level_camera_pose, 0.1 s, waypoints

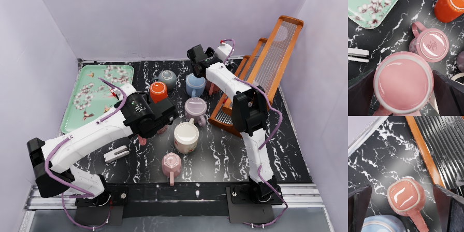R 209 711 675, 67 41 62, 65 10 -76, 89. L -123 617 349, -35 64 68, 82 -13 55, 77. Camera 852, -1 86 51, 100 1 0
R552678419567541562565510424089 L469654337465564568582487555077

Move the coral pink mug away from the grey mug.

L471666336457555571581488558037
